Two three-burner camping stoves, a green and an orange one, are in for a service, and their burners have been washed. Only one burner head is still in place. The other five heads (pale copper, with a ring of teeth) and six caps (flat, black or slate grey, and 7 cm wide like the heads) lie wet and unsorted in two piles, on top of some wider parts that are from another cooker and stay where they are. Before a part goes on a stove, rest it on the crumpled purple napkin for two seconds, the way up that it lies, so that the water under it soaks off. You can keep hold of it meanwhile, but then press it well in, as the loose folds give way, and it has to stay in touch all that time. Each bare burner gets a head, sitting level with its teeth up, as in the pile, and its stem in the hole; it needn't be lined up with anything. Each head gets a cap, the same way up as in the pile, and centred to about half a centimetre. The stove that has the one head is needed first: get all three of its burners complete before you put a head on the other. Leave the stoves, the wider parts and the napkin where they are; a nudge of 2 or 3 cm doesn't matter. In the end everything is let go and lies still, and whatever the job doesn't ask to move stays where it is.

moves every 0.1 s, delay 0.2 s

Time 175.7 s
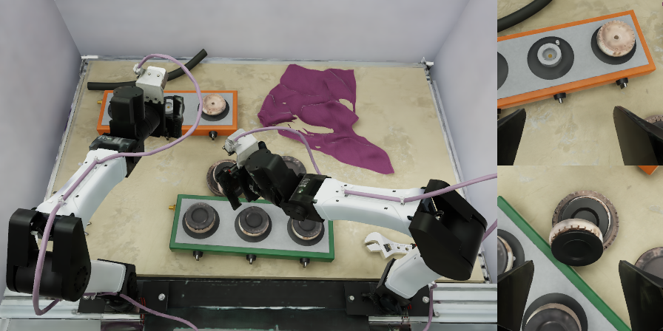C561 R492715363445557562574499567086 L446699401519546586598500478087

hold
hold
R497504503
R494509506
R488510512502501503500
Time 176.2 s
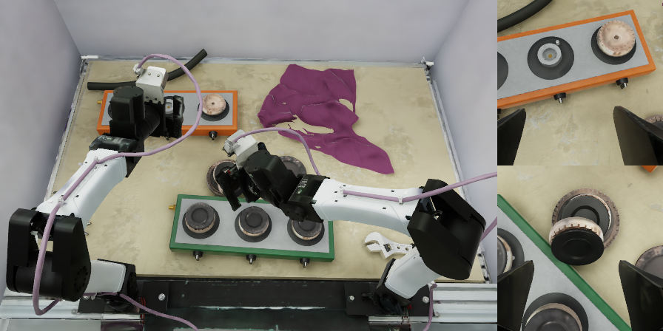C561 R492715363446557562574499567086 L446699401519546586598500478087

R483507517503501505500
R482503519504501506500
R482501518505501507500
R487501515504500505500
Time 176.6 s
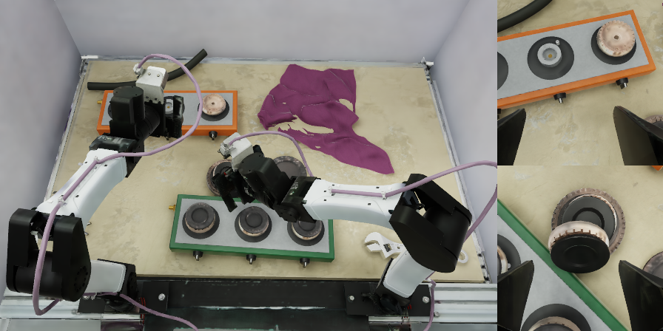C561 R489721365446557562575499566086 L446699401519546586598500478087

R491500513503500504500
R496500510501500502500
R498498508
R499499507
